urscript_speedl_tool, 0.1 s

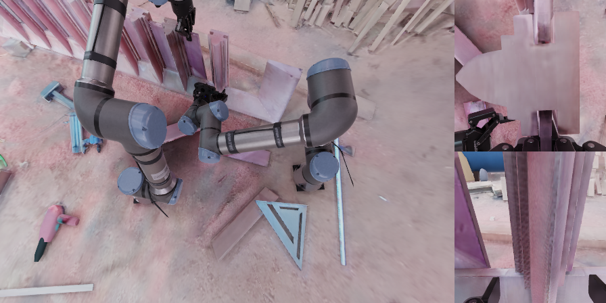R -62 873 625, 31 42 85, 94 0 -34, 88. L -157 670 721, 2 100 -3, 35 2 94, 12. Camera 1112, -1 94 33, 100 1 0

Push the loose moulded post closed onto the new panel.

speedl(in_tool([0.010, 0.007, 0.030, 0.00, 0.00, 0.00]), a=5) # right
rq_move(0) # right
speedl(in_tool([0.000, 0.000, 0.000, 0.00, 0.00, 0.00]), a=5) # left
rq_move(255) # left
